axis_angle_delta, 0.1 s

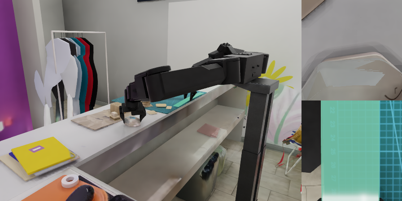R 382 -135 17, -4 36 -93, 99 11 0, 38. L 375 396 20, 27 -21 -94, -60 -80 0, 79. Camera -391 1124 441, 63 -72 -29, -75 -66 0

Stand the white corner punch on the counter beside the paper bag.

right position: 0.0 0.0 0.0; gripper: 0.0
left position: 0.0 0.0 0.0; rotation: -0.04 -0.50 0.86 0.1; gripper: 4.4
